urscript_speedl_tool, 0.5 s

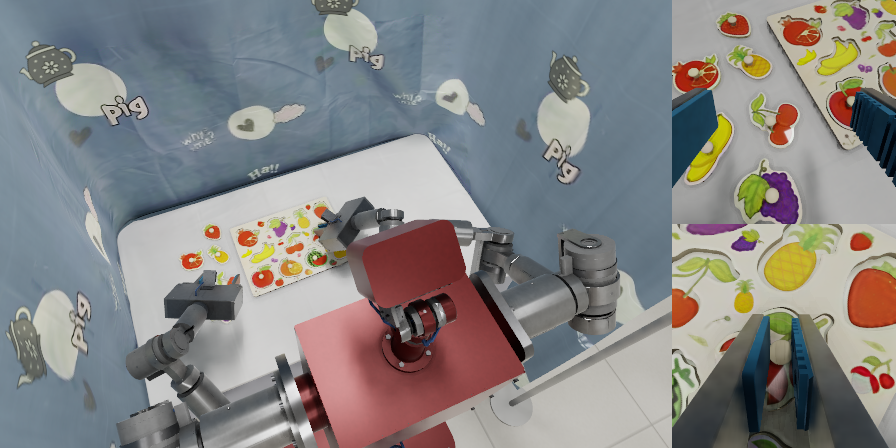R -24 1090 648, -55 77 32, 51 1 86, 11. L -261 1004 455, 2 69 72, 100 0 -3, 73. Camera 1116, 1 85 52, 100 -2 0

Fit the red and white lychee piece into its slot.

speedl(in_tool([-0.003, -0.005, 0.001, 0.00, 0.00, 0.00]), a=5) # right
rq_move(255) # right
speedl(in_tool([0.000, 0.000, 0.000, 0.00, 0.00, 0.00]), a=5) # left
rq_move(0) # left
